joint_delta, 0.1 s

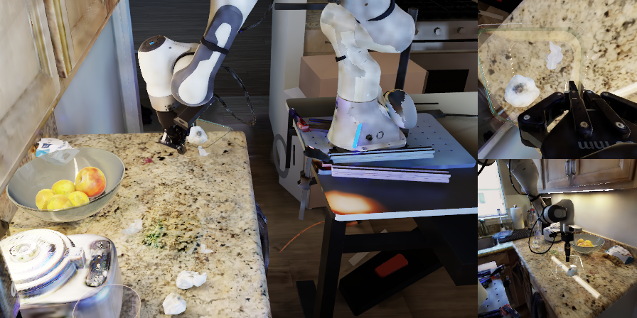R joints 41 31 -36 -128 16 144 32, 494 -7 90, -16 -20 -97, 59 77 -26, 7. Camera 468 1233 796, -10 -85 -51, -99 11 0

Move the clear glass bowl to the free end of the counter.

R445532497555510477477494
